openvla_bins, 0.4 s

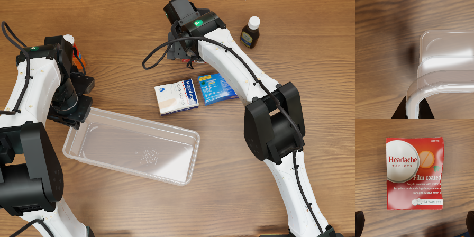R 48 -184 966, 5 -7 100, 100 8 -4, 97. L -256 13 880, -3 50 87, 97 22 -9, 9. Camera 923, 0 -33 -94

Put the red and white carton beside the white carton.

128 123 146 128 128 128 255 128 128 128 128 128 128 0
